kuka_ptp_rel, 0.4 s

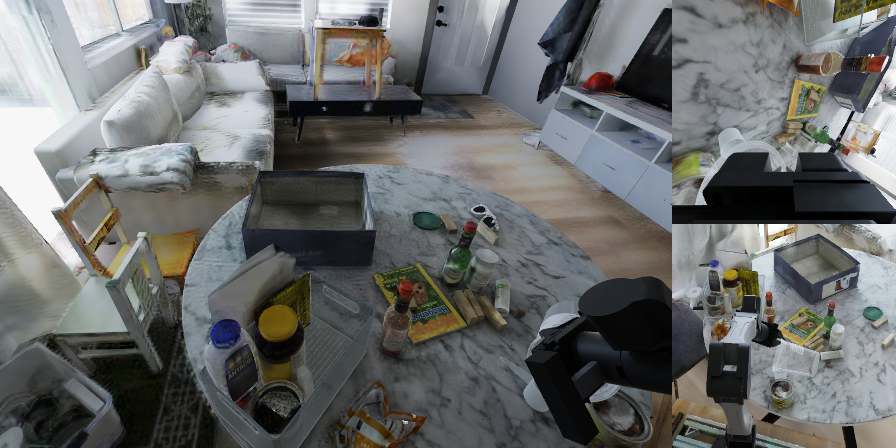R joints 13 84 59 -32 20 -73, 362 -14 151, 58 -21 -78, 78 -11 61, 5. Camera 378 444 583, 57 -55 -62, -66 -75 5

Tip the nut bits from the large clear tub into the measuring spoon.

PTP_REL {A1 1.18, A2 -0.45, A3 -5.26, A4 5.79, A5 4.11, A6 -3.11}
GRIP(0.0)
